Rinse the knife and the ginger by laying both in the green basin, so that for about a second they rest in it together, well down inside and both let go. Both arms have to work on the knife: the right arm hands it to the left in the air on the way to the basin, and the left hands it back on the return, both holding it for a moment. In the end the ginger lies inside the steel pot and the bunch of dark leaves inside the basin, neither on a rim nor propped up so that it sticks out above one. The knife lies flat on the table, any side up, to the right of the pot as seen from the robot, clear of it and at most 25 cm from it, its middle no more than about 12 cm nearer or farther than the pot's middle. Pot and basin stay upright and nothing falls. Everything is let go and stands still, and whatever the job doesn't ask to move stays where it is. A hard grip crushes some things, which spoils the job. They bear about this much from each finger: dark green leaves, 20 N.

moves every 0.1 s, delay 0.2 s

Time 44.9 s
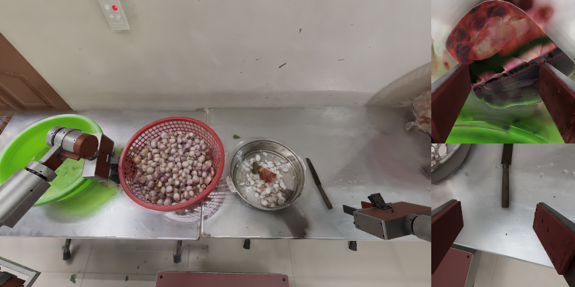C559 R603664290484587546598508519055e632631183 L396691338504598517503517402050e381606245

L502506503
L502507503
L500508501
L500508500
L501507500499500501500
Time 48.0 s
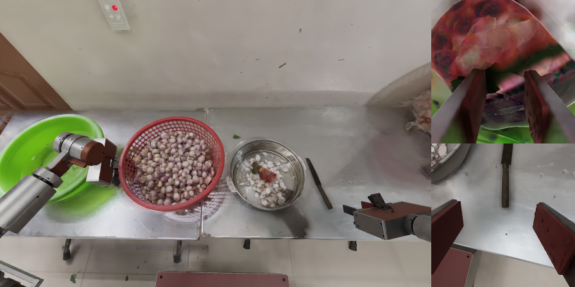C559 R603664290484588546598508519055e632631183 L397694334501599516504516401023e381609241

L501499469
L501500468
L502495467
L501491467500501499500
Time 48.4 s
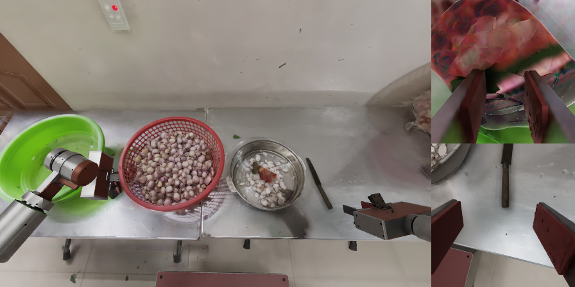C559 R603664290484588546598508519055e632631183 L398694320501599516503516401023e375617229

L501478473
L502466478
L501456490
L499450501
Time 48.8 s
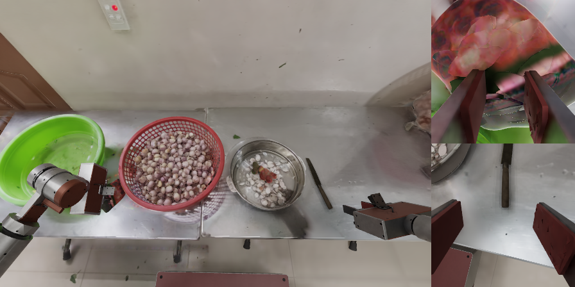C559 R603664290484588546598508519055e632631183 L398686307502599516503516401023e370621220

L489451509501498500500
L480453513502497500500
L465467516503496500500
L454480519503495500500
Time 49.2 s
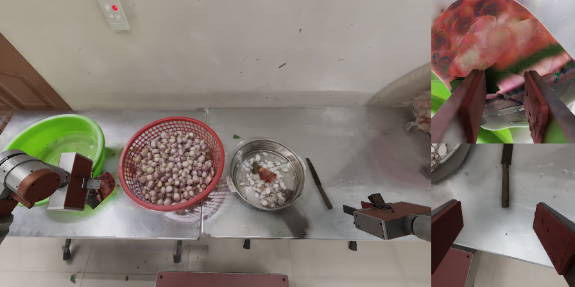C559 R603664290484588546598508519055e632631183 L395666308502599516504516401023e366618223

L449492519503495500500
L447499519504494500500
L448508520504494501500
L450514521503495501500
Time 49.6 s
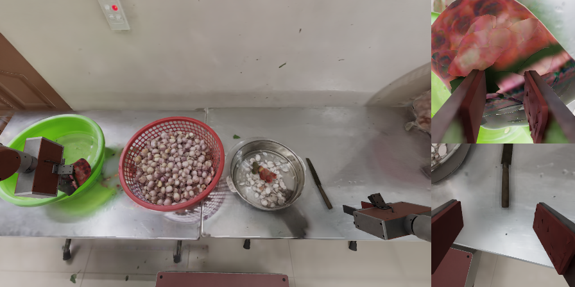C559 R603664290484588546598508519055e632631183 L376659316500598521512521403023e359612225

L456523522503497500500
L462532522502497500500
L470538522
L476542522
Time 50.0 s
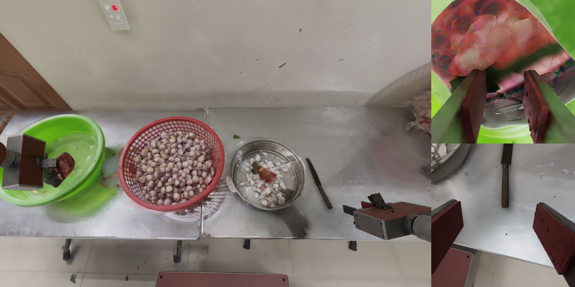C559 R603664290484588546598508519055e632631183 L356667325498597526518525405023e354608226

L479541521
L481539521
L489528512
L497517504
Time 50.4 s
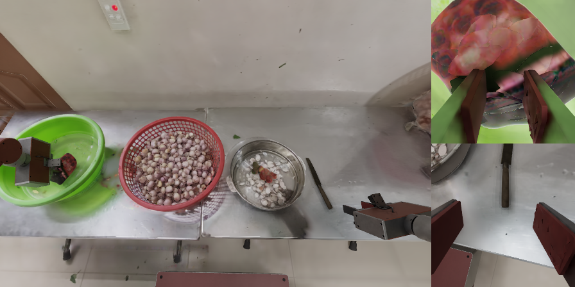C559 R603664290484588546598508519055e632631183 L344685334498597526519526405023e356604233

L500513502
L500511501
L500505501
hold
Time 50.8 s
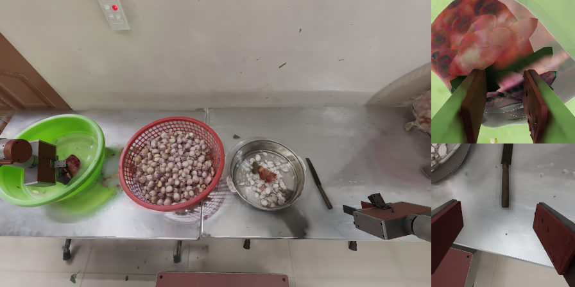C559 R603664290484588546598508519055e632631183 L343693337498597526519526405023e359602238

hold
hold
hold
L500500500500500500532
L500500500500500500532
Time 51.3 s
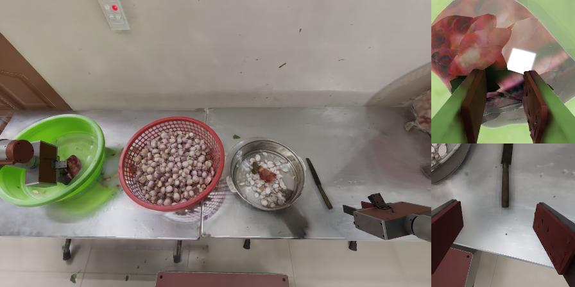C559 R603664290484588546598508519055e632631183 L343694337498597526519526405023e360601239

L500500500500500500516
hold
hold
hold
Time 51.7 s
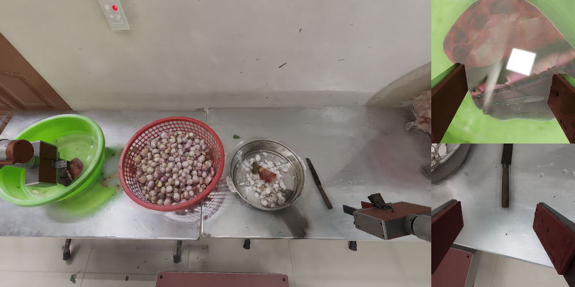C559 R603664290484588546598508519055e632631183 L343694337498597526519526405054e360601238

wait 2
L500482500
L500464500
L499455498
L500451497
L501448493
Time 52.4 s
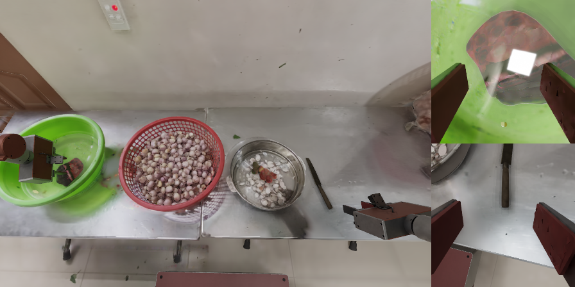C559 R603664290484588546598508519055e632631183 L344683337498596526519526405055e357601237

L503445489
L504451487
L504456488
L502477493
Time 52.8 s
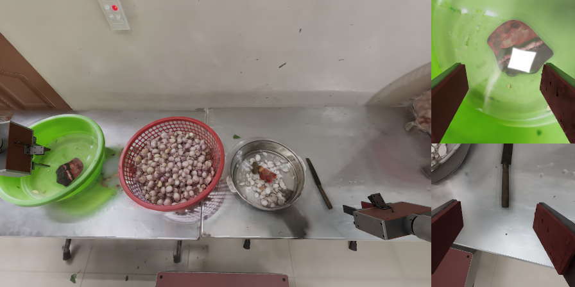C559 R603664290484588546598508519055e632631183 L345661334498596526519526405055e351600233

L500495499
hold
hold
hold
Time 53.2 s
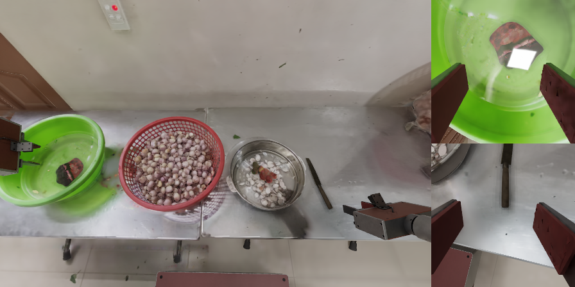C559 R603664290484588546598508519055e632631183 L345652331498596526519526405055e349599232

hold
hold
hold
hold
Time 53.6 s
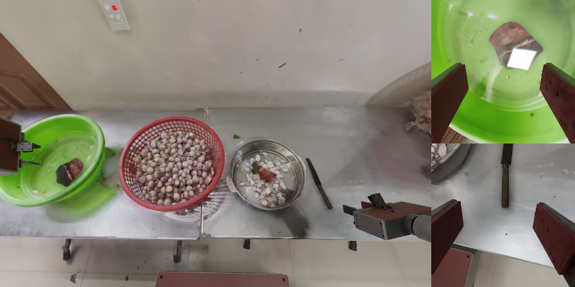C559 R603664290484588546598508519055e632631183 L345652331498596526519526405055e349599232

hold
hold
hold
hold
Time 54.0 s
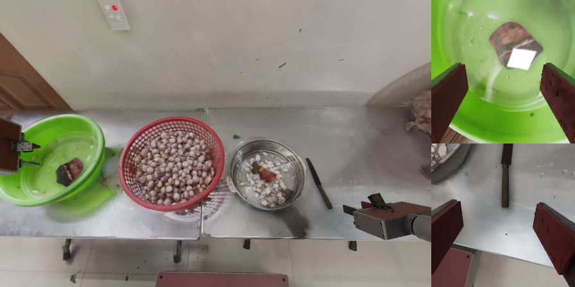C559 R603664290484588546598508519055e632631183 L345652331498596526519526405055e349599232

hold
hold
hold
hold
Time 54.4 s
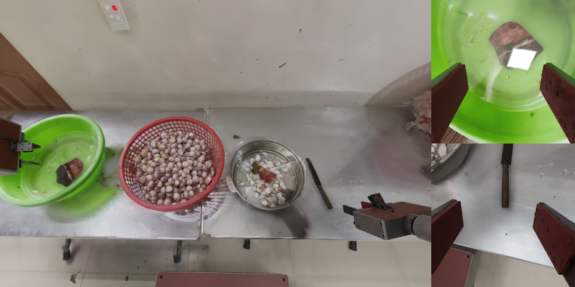C559 R603664290484588546598508519055e632631183 L345652331498596526519526405055e349599232

done
